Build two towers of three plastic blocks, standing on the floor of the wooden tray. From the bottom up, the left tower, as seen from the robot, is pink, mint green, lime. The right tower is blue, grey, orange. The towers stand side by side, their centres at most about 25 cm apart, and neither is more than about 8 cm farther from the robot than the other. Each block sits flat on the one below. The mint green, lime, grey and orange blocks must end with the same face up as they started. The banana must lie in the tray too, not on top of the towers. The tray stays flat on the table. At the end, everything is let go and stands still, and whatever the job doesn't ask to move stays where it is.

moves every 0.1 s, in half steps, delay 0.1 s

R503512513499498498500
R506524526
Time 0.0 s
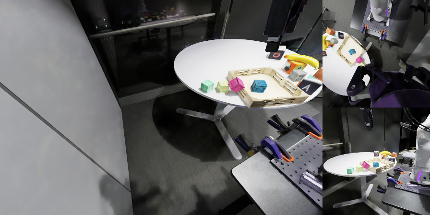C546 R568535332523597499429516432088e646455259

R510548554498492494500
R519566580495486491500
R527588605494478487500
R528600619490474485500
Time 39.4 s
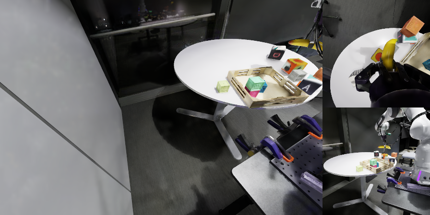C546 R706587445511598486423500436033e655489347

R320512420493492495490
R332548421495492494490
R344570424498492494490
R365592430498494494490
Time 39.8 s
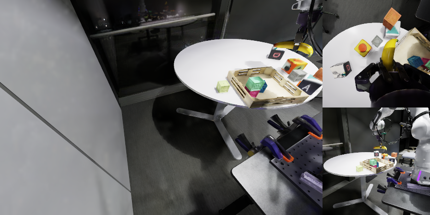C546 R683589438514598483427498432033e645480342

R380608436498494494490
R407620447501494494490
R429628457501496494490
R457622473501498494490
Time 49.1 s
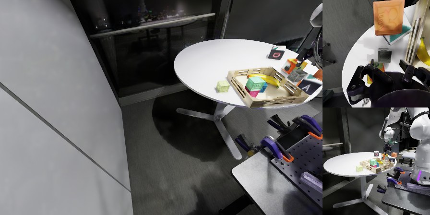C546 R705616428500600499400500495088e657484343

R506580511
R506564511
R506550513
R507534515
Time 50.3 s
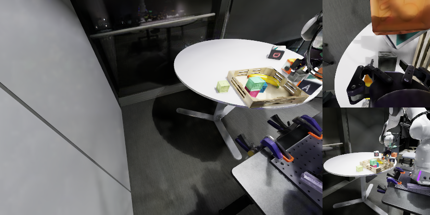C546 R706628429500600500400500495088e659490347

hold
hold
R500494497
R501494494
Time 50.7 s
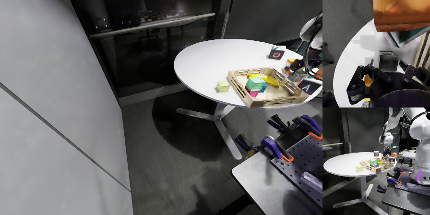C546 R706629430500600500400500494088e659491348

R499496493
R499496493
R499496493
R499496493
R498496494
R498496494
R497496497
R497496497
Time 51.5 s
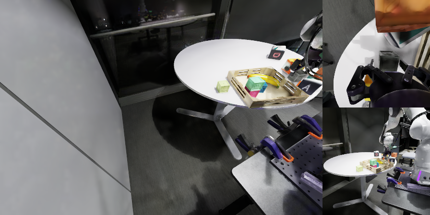C546 R706629430500600500400500494088e659491348

R497496497
R497496497
R497498497
R497498497
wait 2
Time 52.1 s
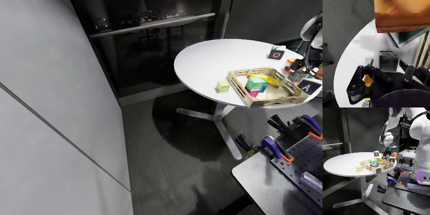C546 R706628429500600500400500495088e659491347

hold
hold
hold
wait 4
R503500500500500500460
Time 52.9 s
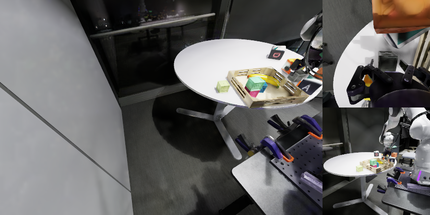C546 R706628429500600499400500494088e659491347

R501502502500500500460
R501502502500500500460
R501502502500500500460
R501502502500500500460
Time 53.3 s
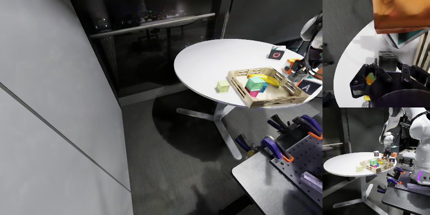C546 R706628429500600499400500494058e659491347

R501502502500500500460
R500502500500500500460
R500502500500500500460
R500502500500500500460
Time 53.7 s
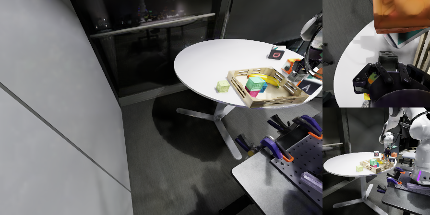C546 R706628429500600499400500494048e659491347

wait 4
R500484500
R500464500
R497424500
R496386498
R466360487500490500490
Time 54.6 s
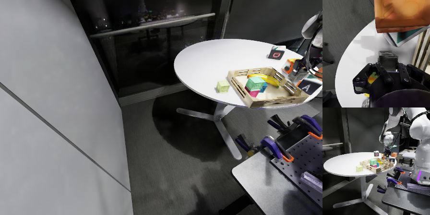C546 R706624430500600500400500494048e658488346

R439350473499480498490
R404374455497462500490
R382400444497448500490
R371432438497436500490
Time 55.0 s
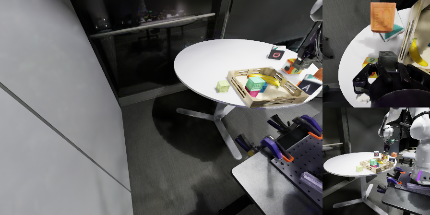C546 R696604429499600500402499480048e653476337

R368452437499430498490
R370468439499424498490
R376476444502422499490
R380484448503420497490
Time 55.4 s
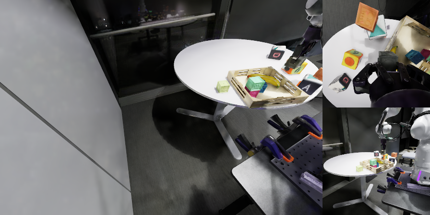C546 R676599421498600498416497446048e647468328

R383490452505420496490
R382496454506422498490
R381500456506422498490
R386508459506430498490
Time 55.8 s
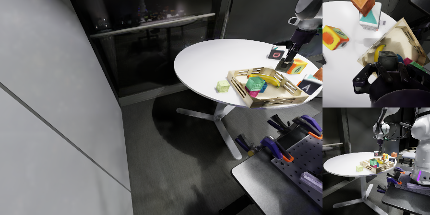C546 R657600415498600497443497418048e643464323

R391512462506436498490
R407520468506448498490
R423524475506458498490
R452528485505472496490
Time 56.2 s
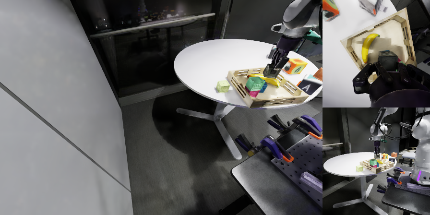C546 R641605409499600498468497405048e640463321

R476532496505482496490
R494532505506488498490
R502534512504492499490
R501528514504496499490
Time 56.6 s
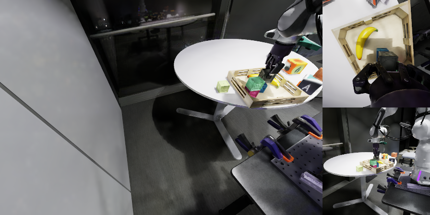C546 R638609406500600498475498403048e639463322

R503522516
R501512517
R501506517
R502502519
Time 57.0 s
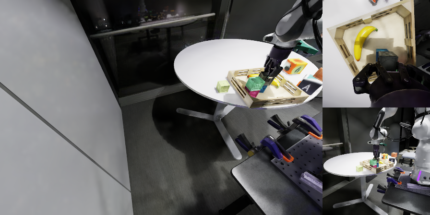C546 R638612406500600498475498403048e639464324

R502500519
R501498517
R501498517
R501500514
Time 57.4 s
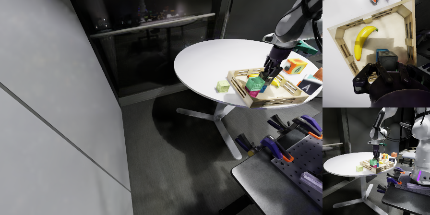C546 R638612406500600498475498403048e639465324

R502500512
R500500510
R501500507
R500500503
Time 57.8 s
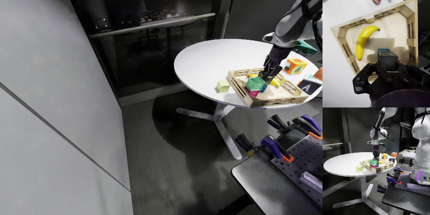C546 R638612408500600500476500403048e639465325

hold
hold
hold
hold
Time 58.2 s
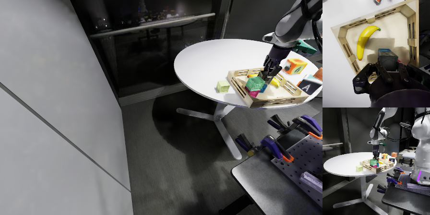C546 R638612408500600500476500403048e639465325

R499500498500500500540
R500500500500500500540
R500500500500500500540
R502500499500500500533
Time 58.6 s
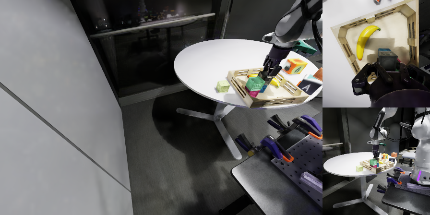C546 R638612408500600500476500403063e639465325

R502500499500500500525
R502500499500500500516
R500500500500500500508
hold
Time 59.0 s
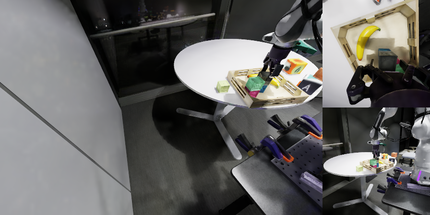C546 R638612408500600500476500403088e639465325

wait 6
R499480498
R500460500
R529432494499498496500
R558408486498494491500
R603402477498486481500
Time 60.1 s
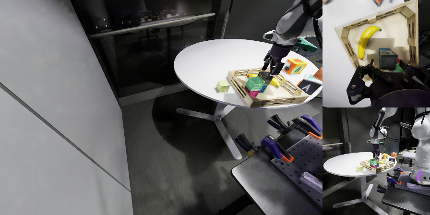C546 R640608409501600500477501403088e640463322

R638408469497480474500
R657424461496474467500
R661440456495470463500
R658454453494468461500
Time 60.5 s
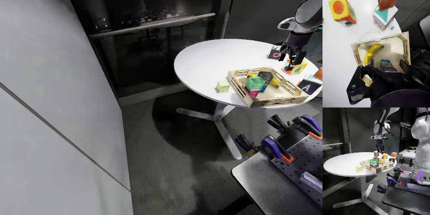C546 R662596408518598501487504401088e642459315

R655462453494466461500
R648470456494468464500
R643474460495472468500
R622486469497476474500
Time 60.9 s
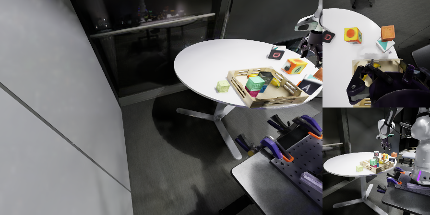C546 R686592404538592502504501400088e645458312

R603494475499482480500
R573506482501486489500
R550516488501492494500
R523516494
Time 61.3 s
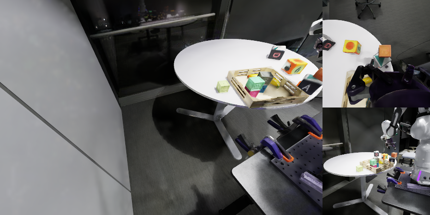C546 R701591401546588505512500401088e647458311

R509514498
R502508499
R501504502
hold
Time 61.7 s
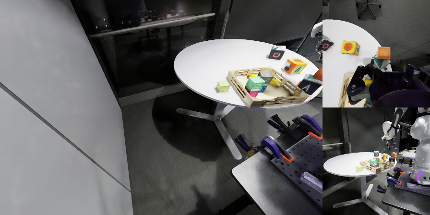C546 R702593400546588505512499401088e648459312

hold
hold
hold
hold
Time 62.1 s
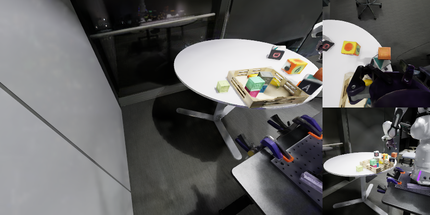C546 R702593401546589505512500401088e648459312

R496502498
R494500499
R496500498
hold
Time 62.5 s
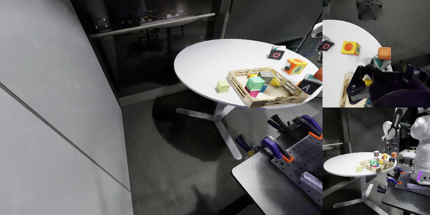C546 R702593401546589506513500401088e648459313

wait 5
R511520504
R525544508
R534562510
R541576513
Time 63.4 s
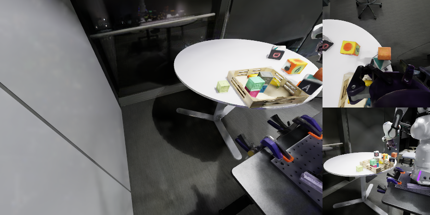C546 R703596400546589506512500401088e649460315

R542572517
R541564521
R536550519
R530540517
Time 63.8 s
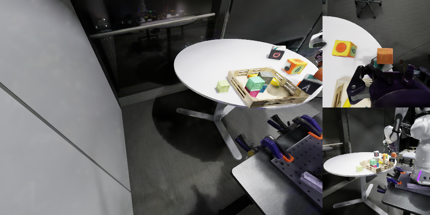C546 R707606400546589505512499401088e651464322

R523524515
R516514513
R513506513
R513504513
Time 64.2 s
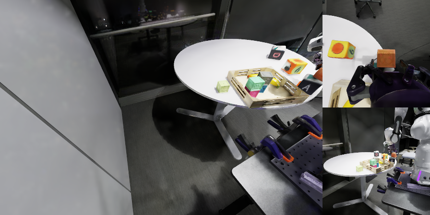C546 R709609400546589505512499401088e651466325

R512502511
R512504511
R510504510
R505504506
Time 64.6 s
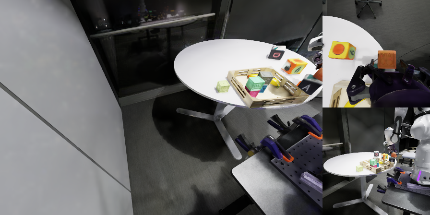C546 R710608401546588505512500401088e652466325

R501504504
R497502503
R496500501
hold
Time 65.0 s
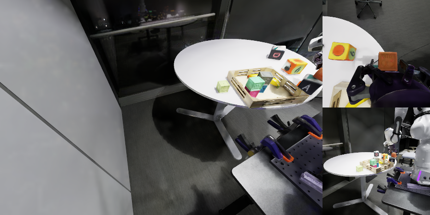C546 R711609402546589506512500401088e652467326

hold
hold
hold
R500498497500500500460
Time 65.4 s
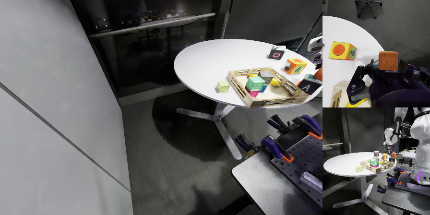C546 R710609402546589506513500401088e652467326

R499498498500500500460
R499498498500500500460
R499498498500500500460
R499498498500500500460
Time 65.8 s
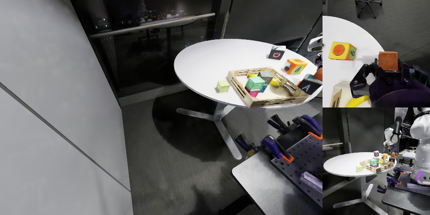C546 R710609402546589506512500401063e652467326

R499498498500500500460
R499498498500500500460
R499498498500500500460
R499498498500500500460
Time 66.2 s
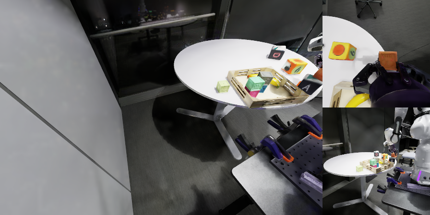C546 R710609402546589506512500401048e652467326

R499498498500500500460
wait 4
R496480498
R492460499
R452442501500504500490
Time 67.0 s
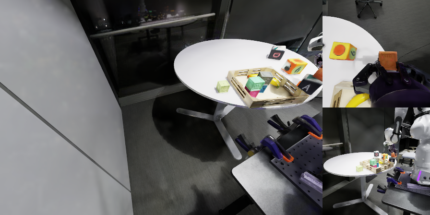C546 R710608403546588506513501401048e652466325

R413432499498510501490
R367434498498516501490
R335438498497522503490
R318450499497528503490
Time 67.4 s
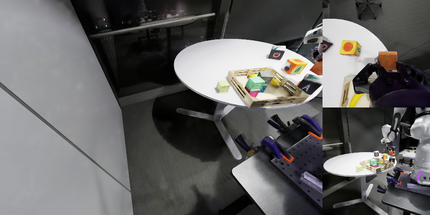C546 R696598405547588505508501400048e647462319

R315458499497532503490
R320468498497534503490
R325474501496534501490
R331482509496532501490
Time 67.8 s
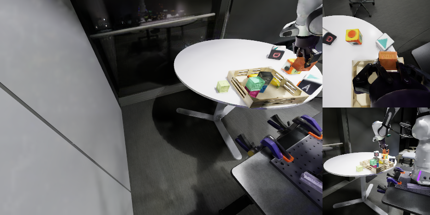C546 R672593406547588499495501400048e640459315

R335490514497530503490
R352504515497526503490
R371518516496522501490
R409538512496516501490
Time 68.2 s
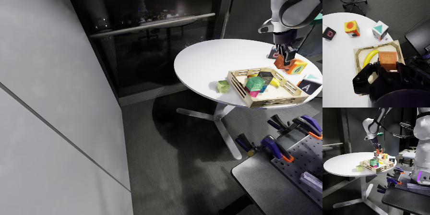C546 R646589407546588494482503402048e634460316

R439554511494512502490
R468560508494510502490
R484558506494508502490
R487550506494506502490
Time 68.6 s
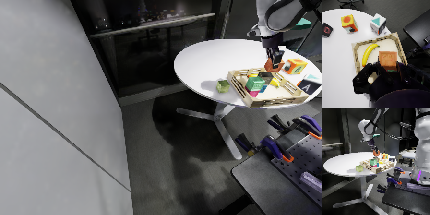C546 R640594407547588491478502402048e632462320

R486542509497504503490
R486532511
R486524511
R488518510
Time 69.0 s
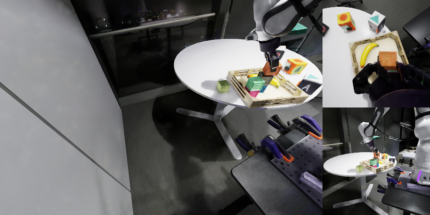C546 R640598407547588490477501403048e631464323

R488516510
R489516509
R489516509
R491512505
